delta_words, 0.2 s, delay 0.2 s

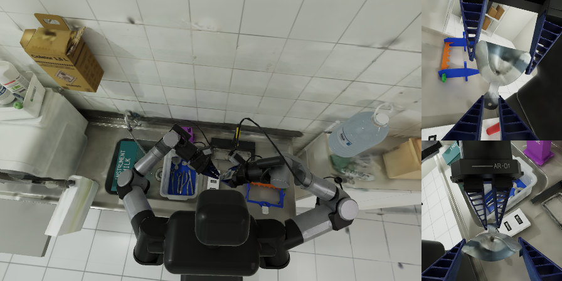R 79 953 206, -69 71 11, 50 37 78, 74. L 42 994 210, 79 28 -54, -34 -54 -77, 22. Camera 1326, 1 93 37, 100 -1 0

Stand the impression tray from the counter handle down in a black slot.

R away 1 tipaway 0 close 41 L right 0 open 16
